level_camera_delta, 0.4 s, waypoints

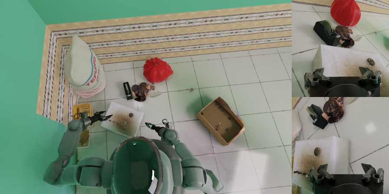R 15 1413 270, -49 77 41, 77 60 -22, 87. L -326 1421 370, 63 62 48, 77 -44 -46, 89. Camera 1584, -1 94 34, 100 1 0

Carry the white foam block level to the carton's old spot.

R451502504500500501501 L487506503497502497499
